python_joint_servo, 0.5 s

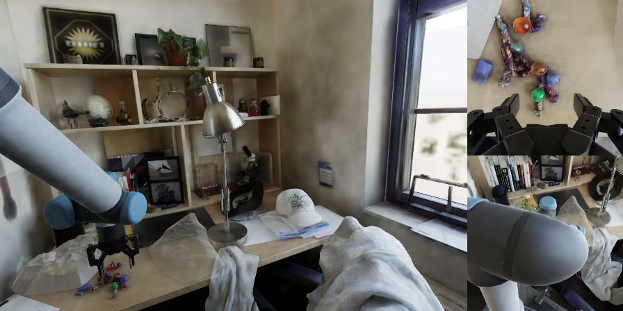R joints -177 -76 125 -138 -90 -35, 449 158 62, -1 0 -100, 62 -78 0, 70. Camera -58 -381 518, 95 26 -19, 26 -96 -6
arm.servo_j([-3.089, -1.331, 2.185, -2.417, -1.571, -0.619])
arm.gripper.move(0.070)

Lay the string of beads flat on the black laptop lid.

arm.servo_j([-3.100, -1.353, 2.211, -2.430, -1.569, -0.628])
